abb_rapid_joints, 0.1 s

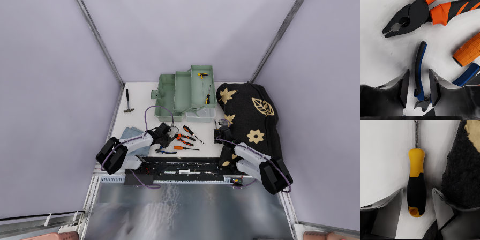R joints 25 58 14 -5 15 16, 223 -234 18, 68 4 -73, 7 -100 0, 55. L joints -40 74 30 -20 3 8, 180 146 17, 29 -33 -90, -75 -66 0, 34. Camera -177 29 982, 49 2 -87, 1 -100 -2
T_ROB_R: MoveAbsJ [25.5,58.3,14.0,-5.2,15.1,16.3], vmax, fine, tool0;
T_ROB_R: g_MoveTo 55.3;
T_ROB_L: MoveAbsJ [-39.5,74.0,29.8,-20.3,3.4,8.5], vmax, fine, tool0;
T_ROB_L: g_MoveTo 34.3;

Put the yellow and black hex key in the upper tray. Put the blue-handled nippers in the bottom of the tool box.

T_ROB_R: MoveAbsJ [25.7,59.2,13.2,-2.0,15.8,16.7], vmax, fine, tool0;
T_ROB_R: g_MoveTo 51.9;
T_ROB_L: MoveAbsJ [-39.1,74.4,29.2,-18.0,3.2,8.0], vmax, fine, tool0;
T_ROB_L: g_MoveTo 29.4;
